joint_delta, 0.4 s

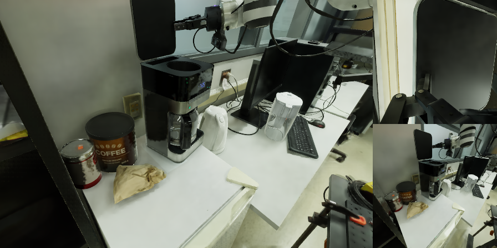R joints -2 37 -17 -69 94 122 -99, 876 -41 595, 73 65 -23, -67 74 -1, 79. Camera 419 514 658, 46 -69 -55, -80 -59 7

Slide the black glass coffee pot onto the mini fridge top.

R510390482343441483475490
